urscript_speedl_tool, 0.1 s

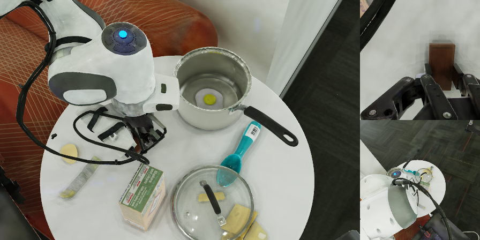R -88 860 464, 0 100 0, -71 0 70, 32. Camera 875, 0 86 51, 100 0 0

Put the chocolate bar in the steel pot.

speedl(in_tool([-0.053, -0.013, -0.191, 0.02, 0.05, -0.18]), a=5)
rq_move(255)
